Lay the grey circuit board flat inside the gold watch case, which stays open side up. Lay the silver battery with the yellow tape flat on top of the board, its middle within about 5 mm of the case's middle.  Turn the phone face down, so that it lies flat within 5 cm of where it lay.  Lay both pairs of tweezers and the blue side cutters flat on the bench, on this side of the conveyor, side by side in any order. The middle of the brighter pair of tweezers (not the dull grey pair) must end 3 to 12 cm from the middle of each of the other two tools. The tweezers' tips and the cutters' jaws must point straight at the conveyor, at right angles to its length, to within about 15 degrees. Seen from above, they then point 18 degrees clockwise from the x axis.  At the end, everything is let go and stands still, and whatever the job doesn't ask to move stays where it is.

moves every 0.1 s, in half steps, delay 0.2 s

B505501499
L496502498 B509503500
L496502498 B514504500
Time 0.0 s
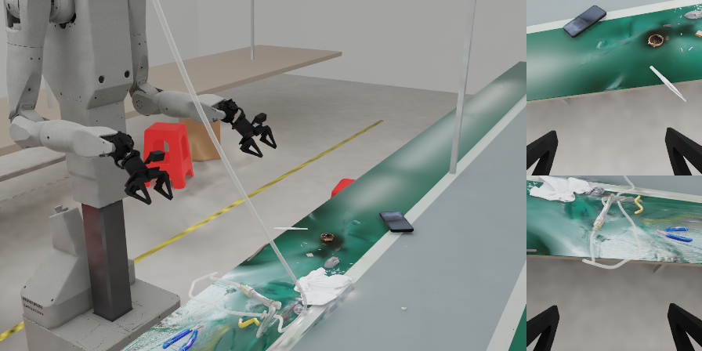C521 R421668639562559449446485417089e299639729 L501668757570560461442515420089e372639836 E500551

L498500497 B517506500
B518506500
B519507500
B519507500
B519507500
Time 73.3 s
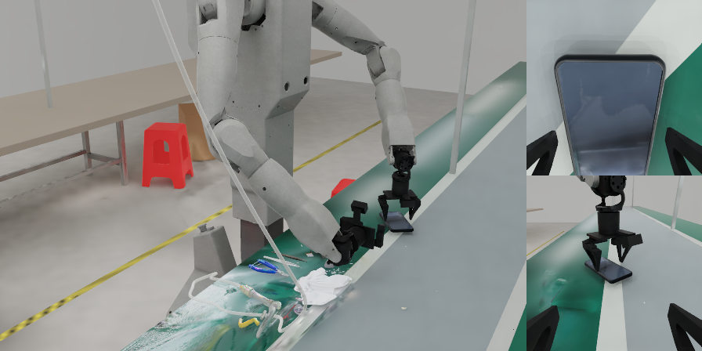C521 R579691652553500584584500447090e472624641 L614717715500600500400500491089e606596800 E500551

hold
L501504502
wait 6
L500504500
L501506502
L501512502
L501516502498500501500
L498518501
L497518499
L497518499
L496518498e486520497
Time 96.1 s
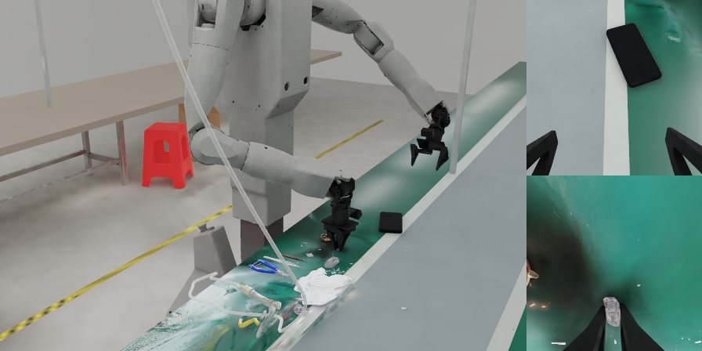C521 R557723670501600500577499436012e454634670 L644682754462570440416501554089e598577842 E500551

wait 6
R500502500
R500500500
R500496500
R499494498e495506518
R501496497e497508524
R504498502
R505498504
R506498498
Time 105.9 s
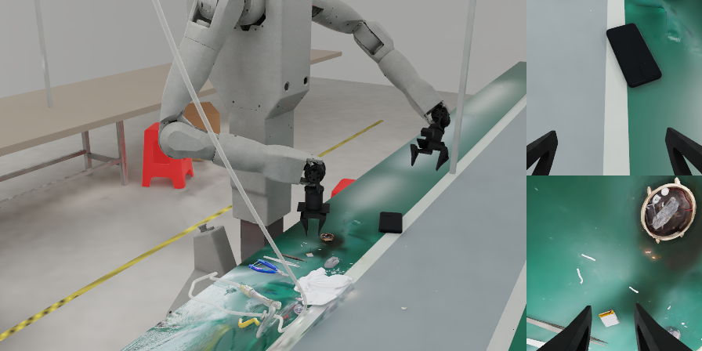C521 R536712673500600501599500490035e431629672 L644682754462570440416501554089e598577842 E500551

R469508451499458498500
R470512452498462501500
R477516455497474502500
R496516476500486500500
R500518490
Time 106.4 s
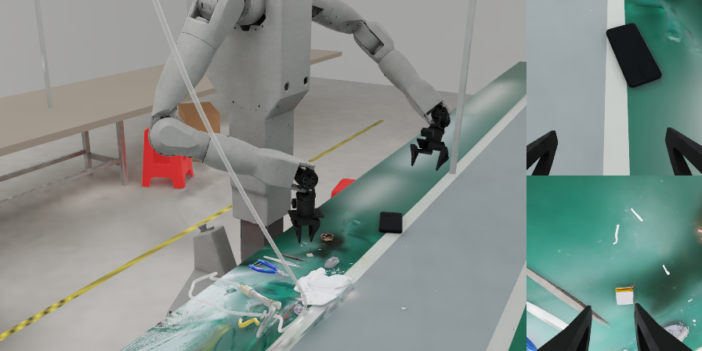C521 R529713663501600500598500520035e426624660 L644682754462570440416501554089e598577842 E500551

R504518495
R506516498
R507512503
R504510502
R501506502
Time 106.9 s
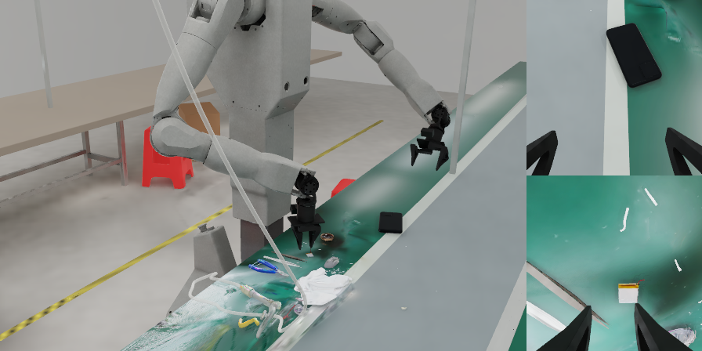C521 R530717660500600500597500524035e428624657 L644682754462570440416501554089e598577842 E500551

R500504500
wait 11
R501506502
R503506501
R504512499
R507516500
R510520500
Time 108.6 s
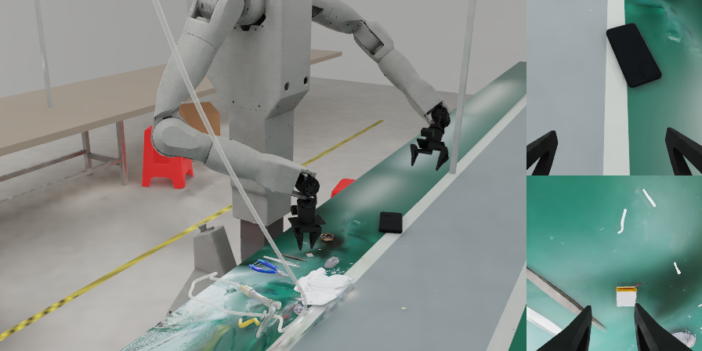C521 R530718660500600500597500525035e429624657 L644682754462570440416501554090e598577842 E500551

R511522502
R513520501
R513520501
R509516499
R507512500
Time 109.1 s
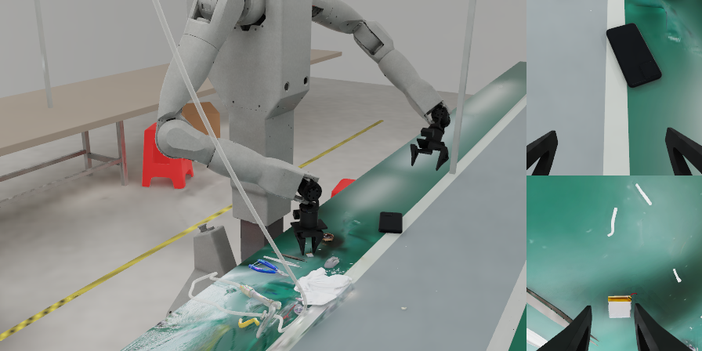C521 R532722660500600501597500525035e431626658 L644682754462570440416501554089e598577842 E500551

R503506501
R501506502
R501506502
R503504501
R501506502
R501506502
R503504501
R503504501
R501504502
R501504502
R501504502
R501504502
R501504502
R501504502499500498471
R501506502499500498471
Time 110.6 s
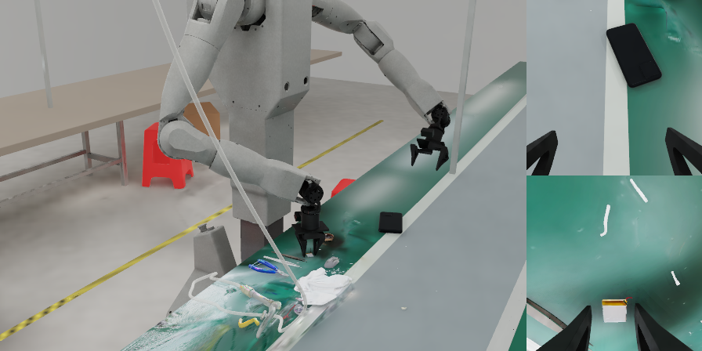C521 R533723660500600500597500525035e433626659 L644682754462570440416501554089e598577842 E500551

R508504504501500494485
R508502504501500494488
R508502504501500494488
R509502503502500496488
R509502503
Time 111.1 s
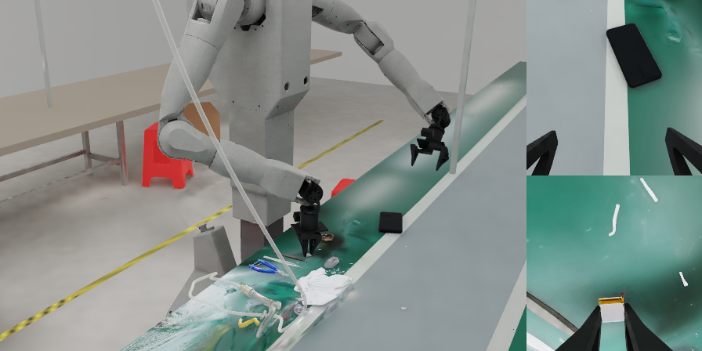C521 R532723660498600499597502525019e432626659 L644682754462570440416501554090e598577842 E500551

R508502504
R508502502
R508502502
R508502502
R508502502
R508502502
R508502502
R507502503
R508502502
R507502503
R508496502
R508490502
R508474502
R501460502
R501452509498504501490
R500454514498506501490
R515470548501512502490
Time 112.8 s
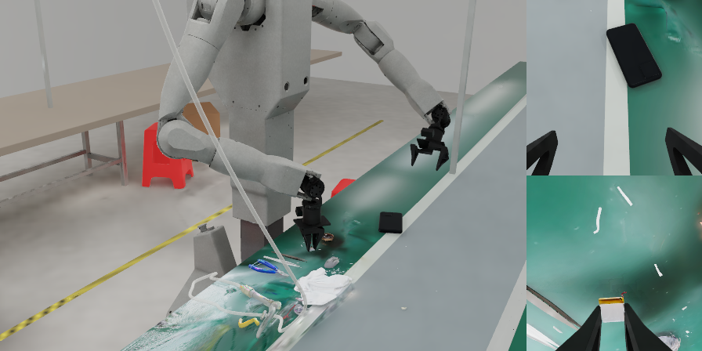C521 R535718661501600500597499525019e432626659 L644682754462570440416501554090e598577842 E500551

R525482570501518502490
R541494596503522501490
R545504605503522501490
R539510587503518501490
R529514565503514501490
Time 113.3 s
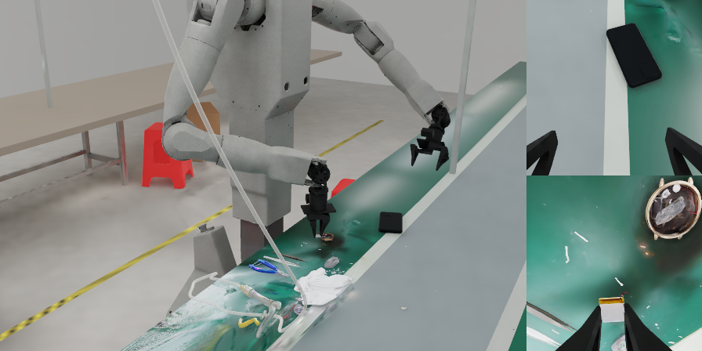C521 R541712673501600499599499511019e435629667 L644682754462570440416501554090e598577842 E500551

R515516533501508502490
R509518513
R502516506
R504512502
R505506504
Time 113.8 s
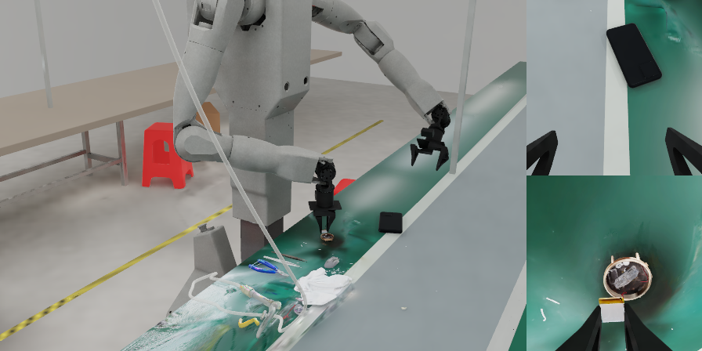C521 R547716686501600500600499503019e442633677 L644682754462570440416501554090e598577842 E500551

R501504502
hold
R498502497
R498502497
hold
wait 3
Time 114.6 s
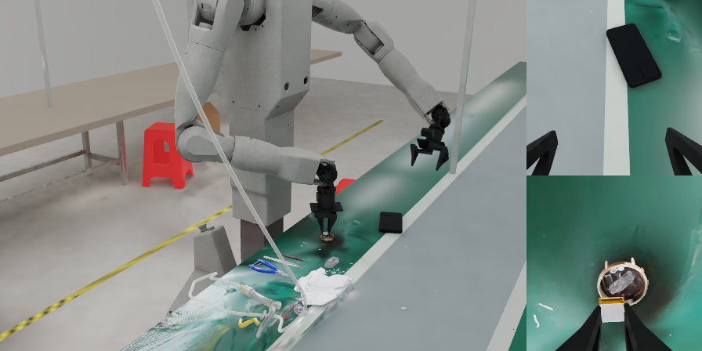C521 R548717687501600500600499503019e443633678 L644682754462570440416501554090e598577842 E500551

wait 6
R501504502
R501506502
R504508502
R506512506
R510516508
R511516509
R510514508
R507512507
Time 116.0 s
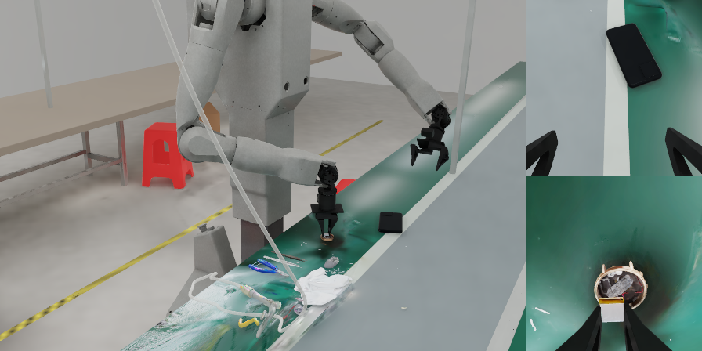C521 R549718687500600500600500502018e444634678 L644682754462570440416501554090e598577842 E500551

R505510504
R502508503
R502506503
R502504503
R502504503
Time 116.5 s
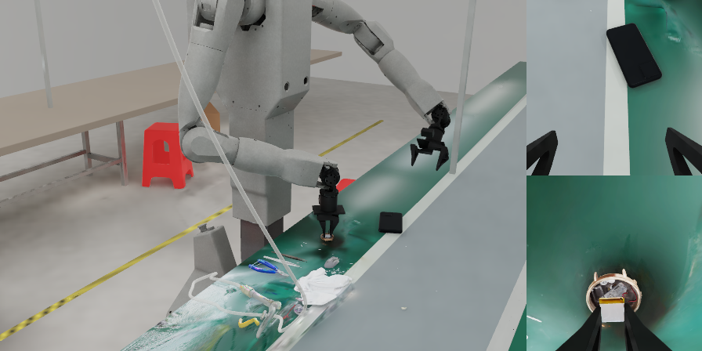C521 R550720688501600500600499502018e446634679 L644682754462570440416501554090e598577842 E500551

R501504502
R500504500
R500504500
R500504500
R500504500
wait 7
R498504501
R498504501
R499504503
R499504503
R499506503
R498506501
R498504501
hold
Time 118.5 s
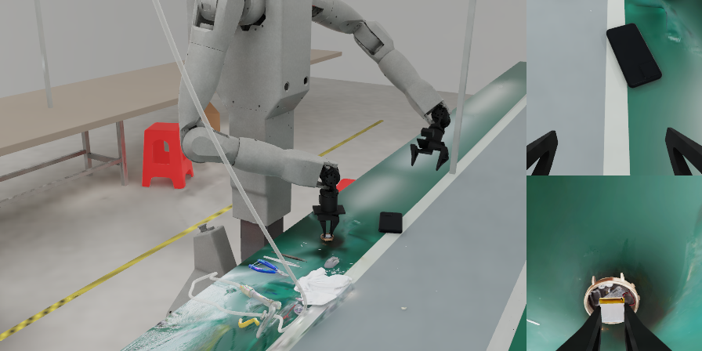C521 R550720688501600500600499503018e446634680 L644682754462570440416501554090e598577842 E500551

hold
hold
hold
R498504501
R498504501
hold
R500504500
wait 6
R500502500499500503514
R500502500499500503506
R501502502
R502500499
R501488497
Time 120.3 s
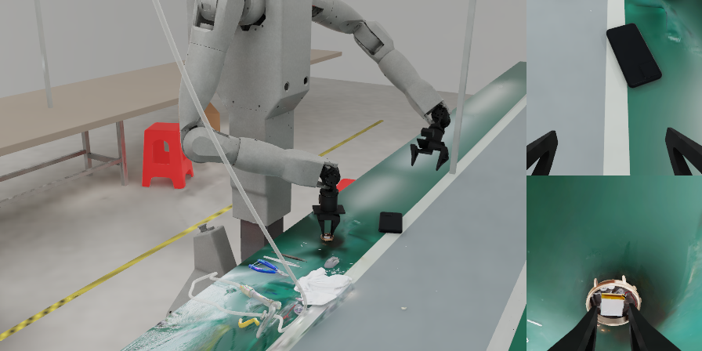C521 R550720689500600500600500503025e447634680 L644682754462570440416501554090e598577842 E500551

R501476497
R502462499500500500540
R499456498500500500540
R498452497500500500540
R496452498500500500534
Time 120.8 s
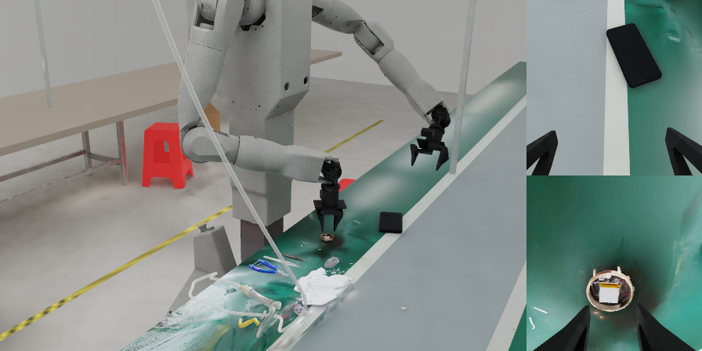C521 R551714689500600500600500503047e446634679 L644682754462570440416501554090e598577842 E500551

R493462497500500500522
R494470499500500500508
R493484497
R494494499
R493500497
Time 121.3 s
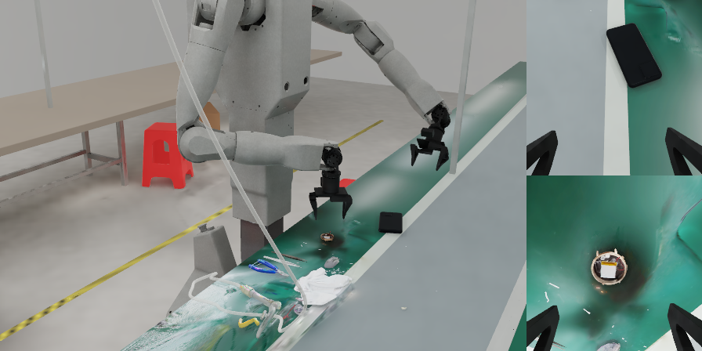C521 R551704689501600500600499503089e444634677 L644682754462570440416501554090e598577842 E500551

R493502497e498502489
R493504497e499502488
R495504496
hold
hold
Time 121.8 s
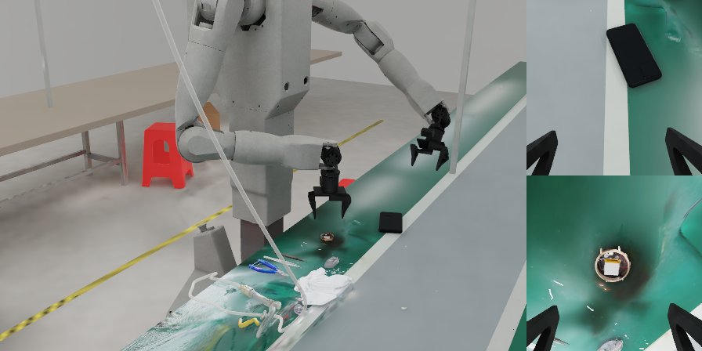C521 R550703689500600500600500503089e444633676 L644682754462570440416501554090e598577842 E500551

hold
hold
hold
hold
hold
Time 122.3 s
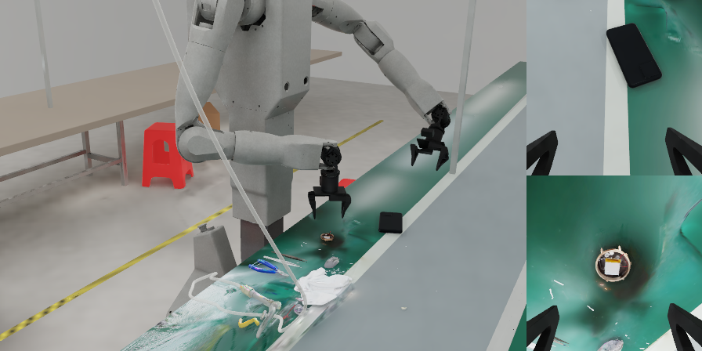C521 R550703689500600500600500503089e444633676 L644682754462570440416501554090e598577842 E500551

hold
hold
hold
hold
hold
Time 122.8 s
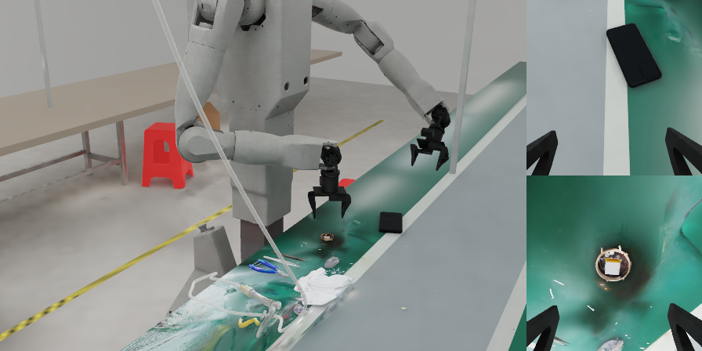C521 R550703689500600500600500503089e444633676 L644682754462570440416501554090e598577842 E500551

hold
hold
hold
hold
hold
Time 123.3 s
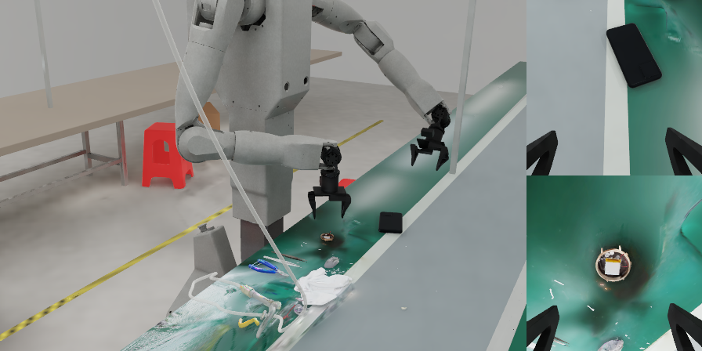C521 R550703689500600500600500503089e444633676 L644682754462570440416501554090e598577842 E500551

done
